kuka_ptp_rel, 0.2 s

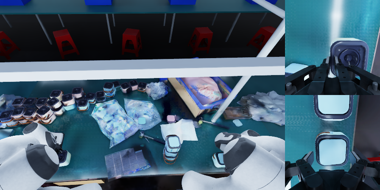R joints -37 -8 -15 -163 -5 155 -3, 230 -582 106, 0 0 -100, -100 -1 0, 76. L joints 14 -7 25 -156 3 150 77, 316 546 126, 2 -2 -100, -100 -9 -1, 9. Camera -61 11 1114, 65 -4 -76, -5 -100 1

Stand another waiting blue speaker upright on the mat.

R: PTP_REL {A1 0.17, A2 -0.01, A3 -0.10, A4 -0.01, A5 -0.01, A6 -0.02, A7 0.10}
L: PTP_REL {A1 -0.10, A2 0.08, A3 0.02, A4 -0.02, A5 0.22, A6 0.20, A7 -0.23}
L: GRIP(0.0)
